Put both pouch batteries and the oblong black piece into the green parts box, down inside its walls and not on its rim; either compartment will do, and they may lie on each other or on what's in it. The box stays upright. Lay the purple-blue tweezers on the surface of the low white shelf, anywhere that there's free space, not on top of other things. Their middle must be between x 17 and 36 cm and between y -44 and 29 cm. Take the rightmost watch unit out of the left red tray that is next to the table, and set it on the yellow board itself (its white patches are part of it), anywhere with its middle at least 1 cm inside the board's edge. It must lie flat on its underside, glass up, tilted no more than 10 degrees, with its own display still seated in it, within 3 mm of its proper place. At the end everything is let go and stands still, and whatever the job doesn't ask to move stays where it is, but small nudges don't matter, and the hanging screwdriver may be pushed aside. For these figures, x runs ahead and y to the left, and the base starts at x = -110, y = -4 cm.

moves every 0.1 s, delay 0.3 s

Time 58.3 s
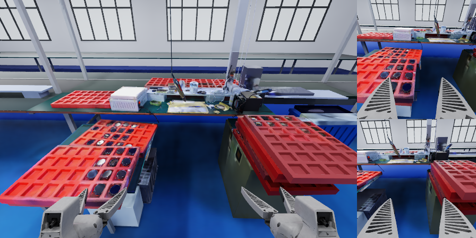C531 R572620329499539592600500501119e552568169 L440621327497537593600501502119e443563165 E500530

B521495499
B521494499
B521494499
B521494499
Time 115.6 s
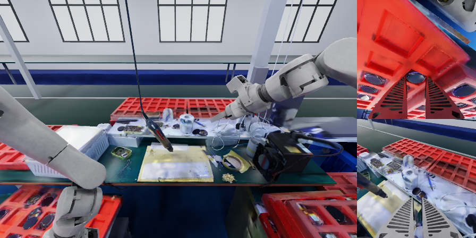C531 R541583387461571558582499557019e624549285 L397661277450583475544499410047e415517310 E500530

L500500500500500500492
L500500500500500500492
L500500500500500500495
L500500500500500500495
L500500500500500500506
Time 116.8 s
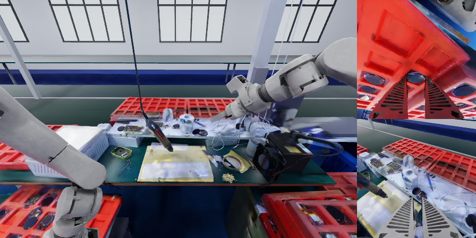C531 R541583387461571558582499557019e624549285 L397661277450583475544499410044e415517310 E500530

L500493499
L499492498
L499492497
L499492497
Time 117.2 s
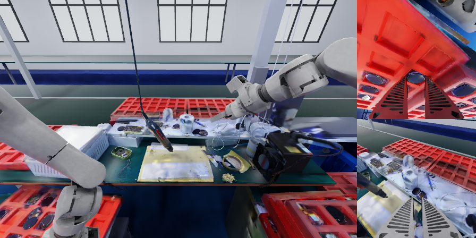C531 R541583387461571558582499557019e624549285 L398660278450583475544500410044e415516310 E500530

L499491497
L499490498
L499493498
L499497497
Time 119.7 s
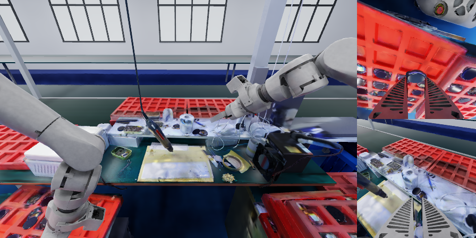C531 R541583387461571558582499557019e624549285 L403648296455589490518498402044e416499305 E500530

L514472544502516498490
L514468542502516499490
L516465542502515501490
L518464541501515502490
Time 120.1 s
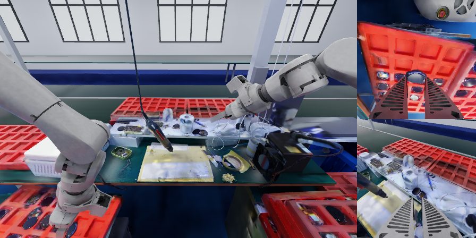C531 R541583387461571558582499557019e624549285 L408641309457590499499498400044e423489302 E500530

L527469542502517502490
L535473543502517502490
L542481540502518503490
L547486540502518504490e533498505
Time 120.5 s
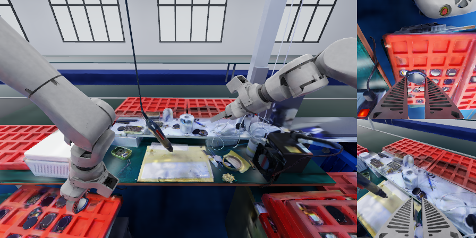C531 R541583387461571558582499557019e624549285 L415628324457590509478499402044e432476297 E500530

L551494535502518504490e534505509
L551498532502517504490
L553502530502517504490
L556504529502516504490
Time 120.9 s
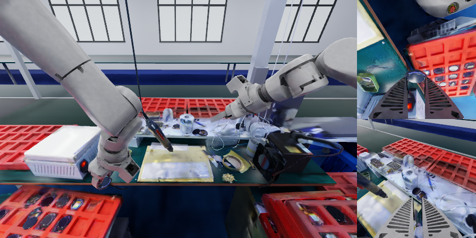C531 R541583387461571558582499557019e624549285 L433621340457588522456501410044e446472296 E500530

L554508525501515504490
L552510523501515503490
L539514516501511502490e524519509
L528518510500507502490e516520511
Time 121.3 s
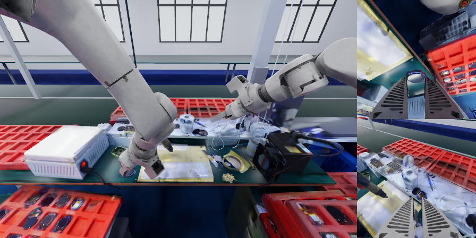C531 R541583387461571558582499557019e624549285 L453620352459585534438501422044e461476299 E500530

L514519504500504501490
L509518502
L505512501
L503508502
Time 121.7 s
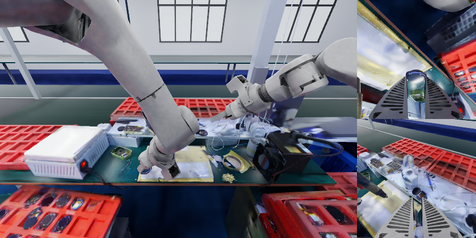C531 R541583387461571558582499557019e624549285 L466625358461583539429500430044e470482301 E500530

L503504502500501500514
L503502503500501500512
L503500502500501500510
L502501501
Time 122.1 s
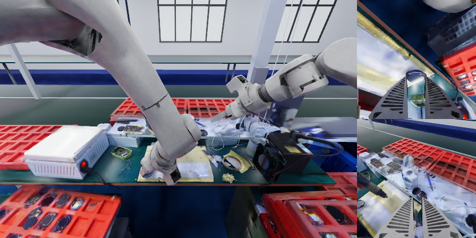C531 R541583387461571558582499557019e624549285 L468630358461583540428499431045e472486304 E500530

L503501501
L503501501
hold
hold
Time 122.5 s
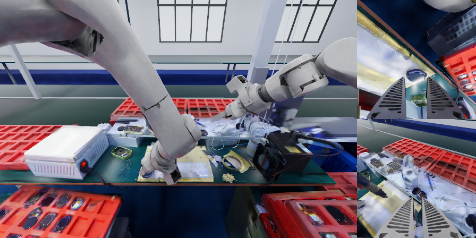C531 R541583387461571558582499557019e624549285 L468630359461583540428499431054e472486304 E500530

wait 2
L500489500
L500478500
L495459494
L489445487
L487453486
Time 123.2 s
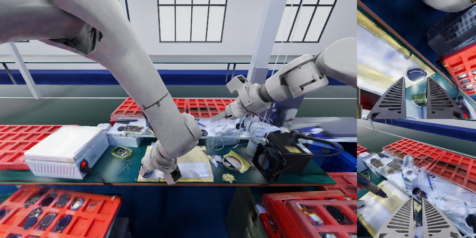C531 R541583387461571558582499557019e624549285 L468628358461583540427499431054e471484302 E500530

L488468487
L493485492e486489491
L497494497e491496498
hold
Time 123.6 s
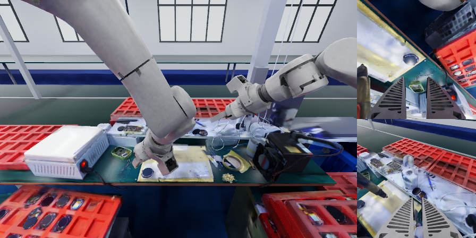C531 R541583387461571558582499557019e624549285 L465611354461583540427499432054e465471293 E500530

hold
hold
hold
hold
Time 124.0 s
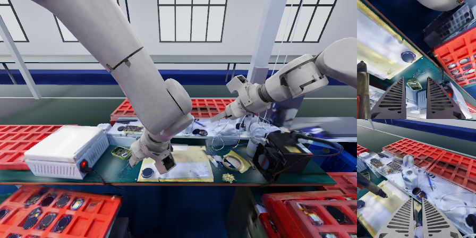C531 R541583387461571558582499557019e624549285 L464609353461583540427499432054e463469291 E500530

hold
hold
hold
hold
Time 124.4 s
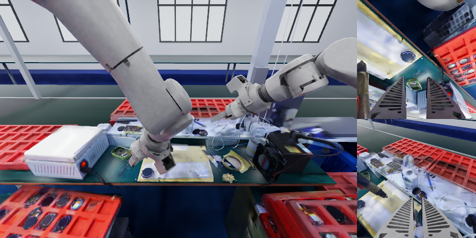C531 R541583387461571558582499557019e624549285 L463609353461583540427499431054e462469291 E500530

hold
hold
hold
hold
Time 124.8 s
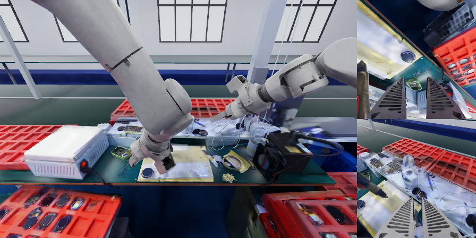C531 R541583387461571558582499557019e624549285 L463609353461583540427499431054e462469291 E500530

done
